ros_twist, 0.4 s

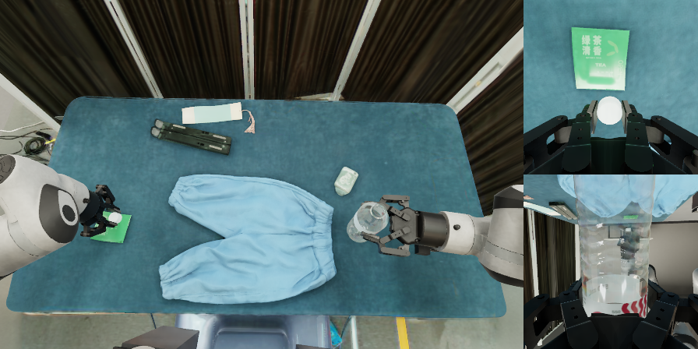R 420 -246 216, 6 99 -13, -100 6 0, 59. L 376 397 95, 1 -12 -99, 100 1 1, 27. Camera 252 -17 865, 36 3 -93, 12 -99 1

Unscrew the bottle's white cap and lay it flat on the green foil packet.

right_twist: {linear: {x: -0.040, y: -0.187, z: -0.101}, angular: {x: 0.12, y: 0.01, z: -0.05}}
right_gripper: {position: 0.020}
left_twist: {linear: {x: -0.019, y: 0.049, z: -0.053}, angular: {x: 0.14, y: 0.03, z: 0.00}}
left_gripper: {position: 0.000}
